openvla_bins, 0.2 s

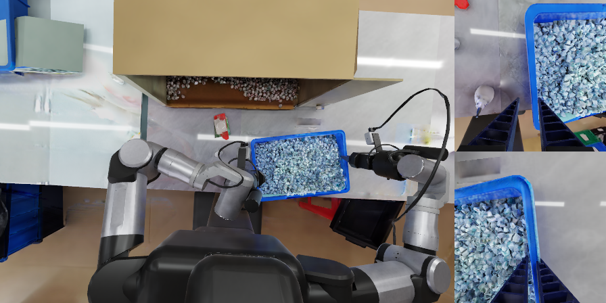R 474 20 881, -28 -19 94, 96 -3 28, 13. L 90 84 829, 26 -12 96, 96 -2 -26, 29. Camera 936, 0 3 -100

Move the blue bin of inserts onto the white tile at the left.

126 128 128 128 128 128 0 130 129 129 128 128 128 69
